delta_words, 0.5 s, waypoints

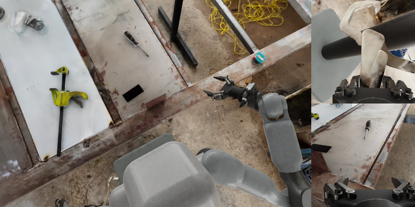R 262 965 384, -64 58 51, 62 -1 78, 89. L -241 1173 -205, 75 65 7, 65 -73 -18, 46. Camera 1103, 0 96 28, 100 0 0

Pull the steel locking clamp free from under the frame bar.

L left 5 near 1 tipaway 0 close 43
